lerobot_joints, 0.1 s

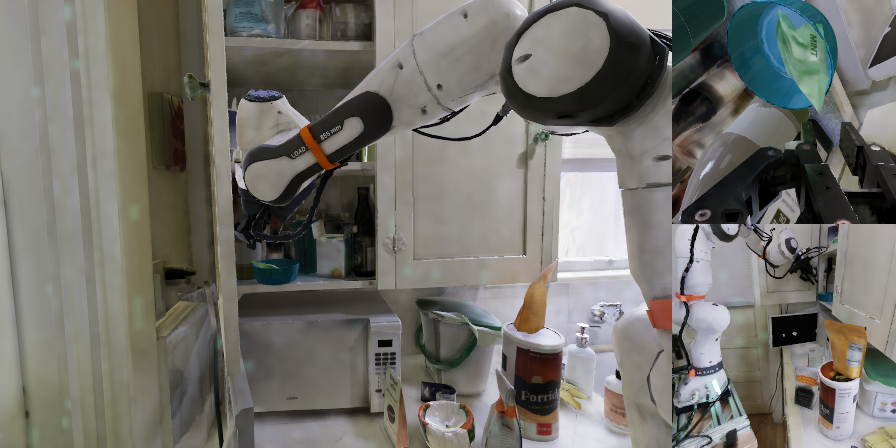R joints 38 8 -20 -100 -26 138 -3, 706 192 472, 59 -15 -79, -44 76 -47, 25. Camera -64 460 576, 84 -54 -8, -54 -84 -1
{"j1.pos": 38.4, "j2.pos": 7.8, "j3.pos": -19.6, "j4.pos": -100.2, "j5.pos": -25.8, "j6.pos": 138.0, "j7.pos": -3.0, "grip.pos": 29}

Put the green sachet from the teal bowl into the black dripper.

{"j1.pos": 37.2, "j2.pos": 9.3, "j3.pos": -19.5, "j4.pos": -99.1, "j5.pos": -23.2, "j6.pos": 138.9, "j7.pos": -6.6, "grip.pos": 28}
